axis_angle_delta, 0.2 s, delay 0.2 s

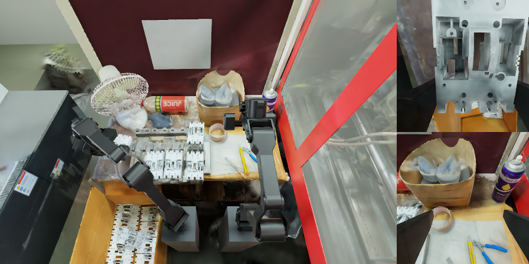R 353 -134 279, 77 1 -64, 1 -100 -1, 86. L 252 431 133, 7 -4 -100, -21 -98 2, 70. Camera -155 33 978, 53 2 -85, 1 -100 -2

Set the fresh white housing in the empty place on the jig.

right position: 0.0 0.0 0.0; rotation: 0.16 -0.98 -0.14 0.1
left position: -6.3 -6.1 -1.5; rotation: -0.11 -0.62 0.78 11.1; gripper: 5.9
